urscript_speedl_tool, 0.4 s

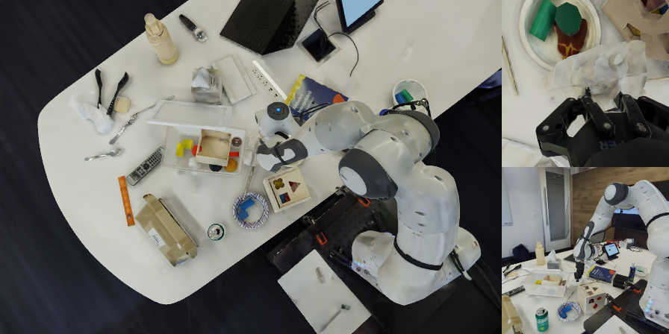R 61 1210 297, -6 99 -11, -42 -13 -90, 41. Camera 1296, 0 98 18, 100 0 0

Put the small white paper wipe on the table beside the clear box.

speedl(in_tool([-0.026, 0.039, 0.096, 0.01, 0.00, 0.01]), a=5)
rq_move(250)
